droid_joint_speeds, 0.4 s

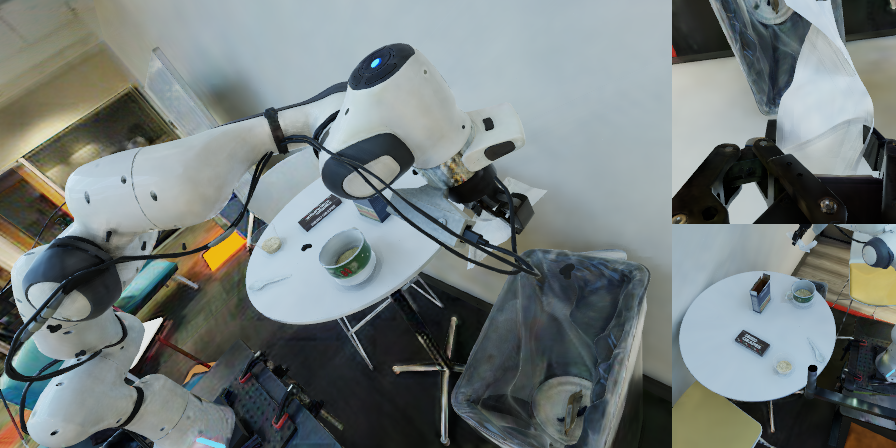R joints -43 39 1 -72 15 124 -34, 615 -513 110, 30 -1 -95, 28 96 8, 64. Camera 243 -761 509, 38 78 -50, 60 -62 -50

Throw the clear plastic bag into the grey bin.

[0.01, -0.01, -0.01, -0.01, 0.01, 0.01, 0.00, 0.66]
